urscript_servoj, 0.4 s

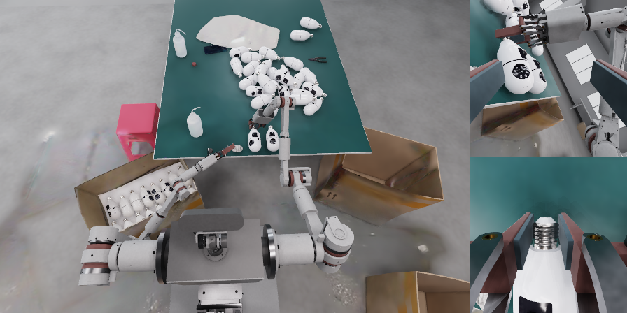R joints 158 -95 -86 -57 8 110 8, 687 -186 38, 24 24 -94, 0 -97 -25, 24. L joints -91 -92 138 -121 -10 35 -51, 516 -61 127, 58 -81 -1, -39 -29 87, 77. Camera -118 -49 1188, 48 -2 -88, -4 -100 0
servoj([2.7612, -1.6541, -1.4982, -0.9926, 0.1420, 1.9158, 0.1340]) # right
rq_move(176) # right
servoj([-1.5877, -1.6139, 2.4152, -2.1151, -0.1814, 0.6049, -0.8978]) # left
rq_move(3) # left

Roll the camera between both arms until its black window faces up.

servoj([2.7431, -1.6533, -1.5015, -1.0024, 0.1435, 1.9013, 0.1308]) # right
rq_move(211) # right
servoj([-1.5980, -1.5959, 2.4293, -2.1120, -0.1602, 0.5908, -0.9337]) # left
rq_move(0) # left
